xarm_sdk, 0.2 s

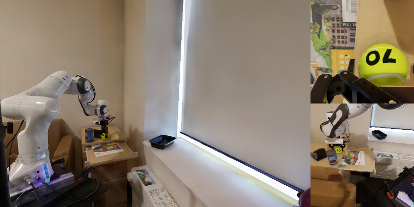R 698 250 21, 3 -1 -100, 52 85 0, 86. Camera -374 -823 518, 88 45 -12, 46 -89 2
arm.set_servo_cartesian([698.4, 250.0, 20.6, 179.7, 2.1, 148.6])
arm.set_gripper_position(849)

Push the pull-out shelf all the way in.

arm.set_servo_cartesian([692.5, 248.8, 56.9, 179.8, 2.1, 148.7])
arm.set_gripper_position(850)
